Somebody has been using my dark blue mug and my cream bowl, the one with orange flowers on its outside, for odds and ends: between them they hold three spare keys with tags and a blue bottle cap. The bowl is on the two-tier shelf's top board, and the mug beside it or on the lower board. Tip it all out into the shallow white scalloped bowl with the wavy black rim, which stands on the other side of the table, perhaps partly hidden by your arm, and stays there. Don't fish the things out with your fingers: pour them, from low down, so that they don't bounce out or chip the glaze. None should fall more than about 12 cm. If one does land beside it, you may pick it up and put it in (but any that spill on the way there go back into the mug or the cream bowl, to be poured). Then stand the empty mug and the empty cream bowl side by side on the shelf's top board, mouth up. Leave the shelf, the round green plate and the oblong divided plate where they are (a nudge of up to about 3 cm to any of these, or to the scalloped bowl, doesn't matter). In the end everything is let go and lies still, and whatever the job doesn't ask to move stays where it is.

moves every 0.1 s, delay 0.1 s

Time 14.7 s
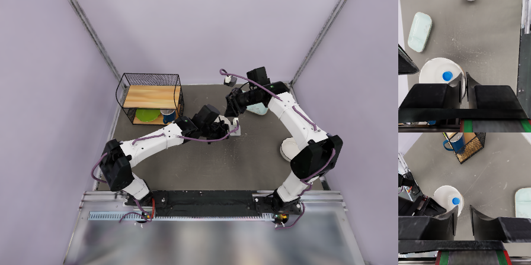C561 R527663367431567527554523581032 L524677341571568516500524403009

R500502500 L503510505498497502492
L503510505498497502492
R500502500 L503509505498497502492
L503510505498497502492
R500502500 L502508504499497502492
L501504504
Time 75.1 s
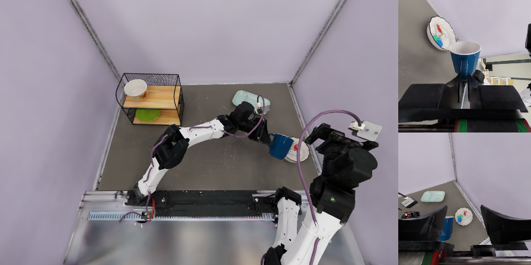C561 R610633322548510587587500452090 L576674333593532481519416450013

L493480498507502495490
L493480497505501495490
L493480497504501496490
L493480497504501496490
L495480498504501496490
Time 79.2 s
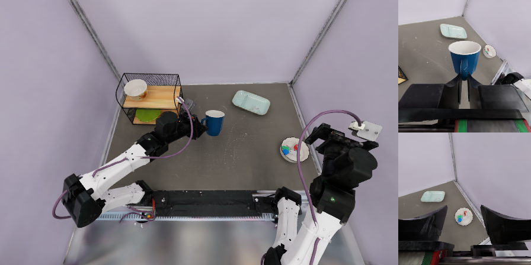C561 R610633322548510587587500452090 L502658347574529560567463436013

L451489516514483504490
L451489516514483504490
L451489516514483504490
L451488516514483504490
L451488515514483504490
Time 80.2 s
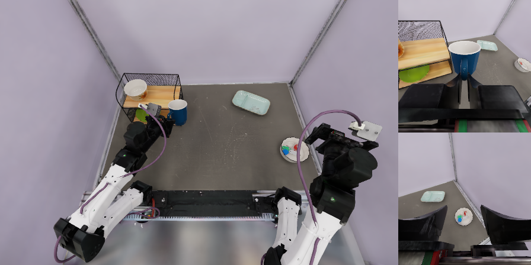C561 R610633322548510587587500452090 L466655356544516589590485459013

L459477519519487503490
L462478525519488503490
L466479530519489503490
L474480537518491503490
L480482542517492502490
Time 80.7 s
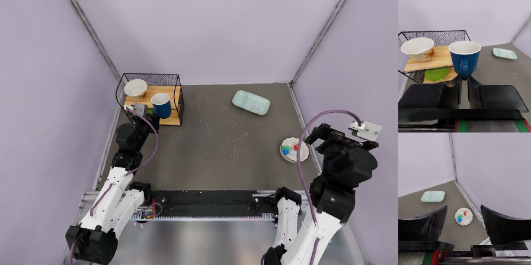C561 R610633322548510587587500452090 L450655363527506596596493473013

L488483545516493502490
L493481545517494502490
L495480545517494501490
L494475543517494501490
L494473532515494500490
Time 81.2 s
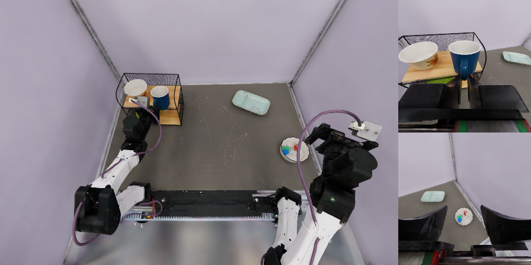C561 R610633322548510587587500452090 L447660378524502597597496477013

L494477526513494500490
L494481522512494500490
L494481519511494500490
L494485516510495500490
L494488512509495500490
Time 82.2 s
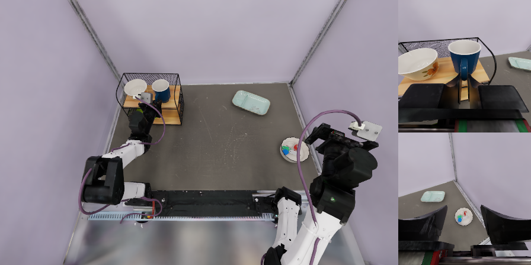C561 R610633322548510587587500452090 L447662389521493597598499479013

L494501505505495500490
L495502504504496500490
L495501502503496500490
L495500502502496500490
L495500502502496500490
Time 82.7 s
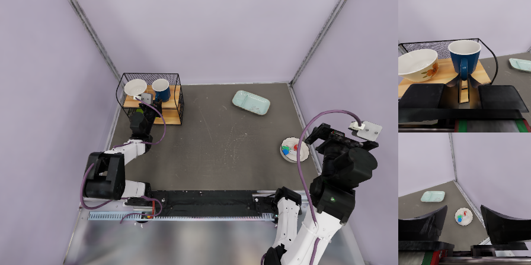C561 R610633322548510587587500452090 L447662390521491597598499479013

L495500502502496500490
L495500502502496500490
L496500501501496500490
L496500501501496500490
L496500501
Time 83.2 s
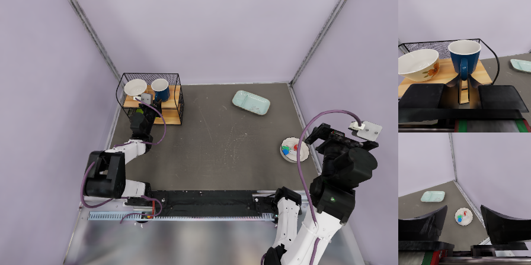C561 R610633322548510587587500452091 L447663391520490598598499480013

hold
hold
L502500499
L503500499
L503500499
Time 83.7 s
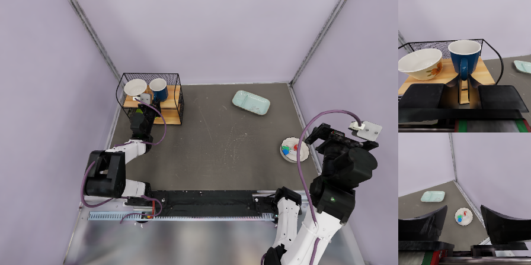C561 R610633322548510587587500452091 L445663391516489598599499484013

L503500499
L503499499
L503500499
L502500499
L502500500
L502500500500501500524
L502500500500501500524
L502500500499501500522
L500506500497501500500
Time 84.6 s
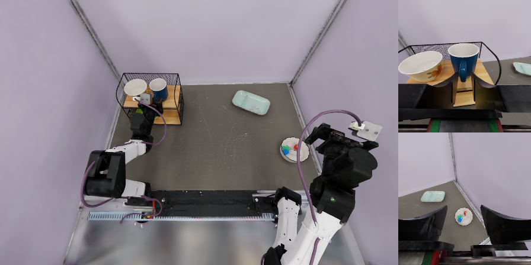C561 R610633322548510587587500452091 L445661391516486598599500484035

L500509500496501500500
L500509500496501500500
L499509500496500500500
L497507493496500500500
L495505486497499500500
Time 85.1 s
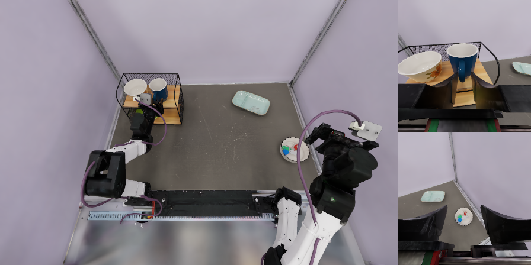C561 R610633322548510587587500452091 L446661391517487598599500483036

L494498473
L493494466
L494497474
L494492478
L493491480495499500500
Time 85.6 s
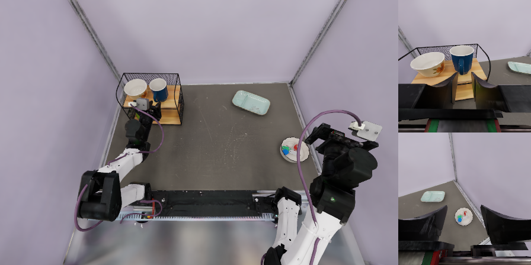C561 R610633322548510587587500452091 L445655381518484597598500482036

L492489479493499501500
L492482479495499500500
L494492489495499500500
L495502498494499500500
L496511503493499500500
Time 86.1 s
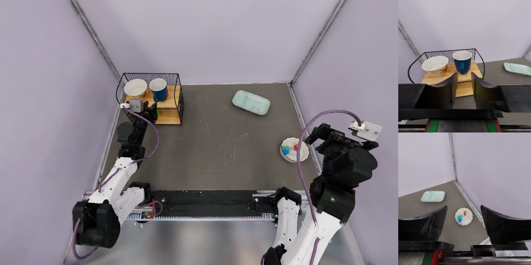C561 R610633322548510587587500452091 L444647373518484597598500482036

L496509504495499500500
L496503504
L495500504
L496499504
L498499503
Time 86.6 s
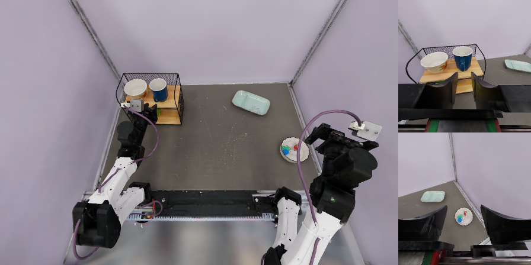C561 R610633322548510587587500452091 L443650373518489598598500482036

hold
hold
hold
hold
hold
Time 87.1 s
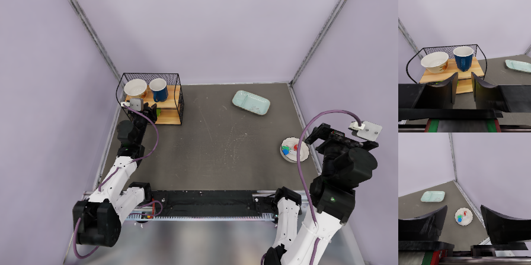C561 R610633322548510587587500452091 L443650374517489598598500483036

hold
hold
hold
hold
hold
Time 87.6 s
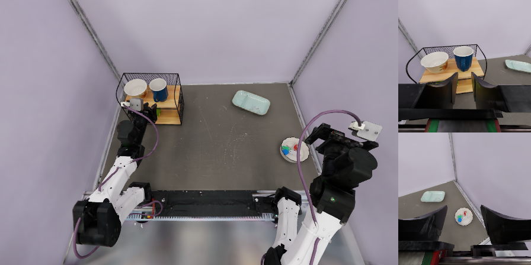C561 R610633322548510587587500452091 L443650374517489598598500483036

hold
hold
hold
hold
hold
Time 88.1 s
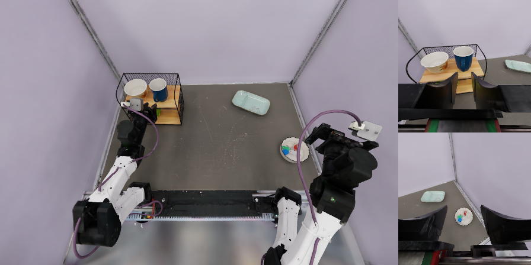C561 R610633322548510587587500452091 L443650374517489598598500483036

done
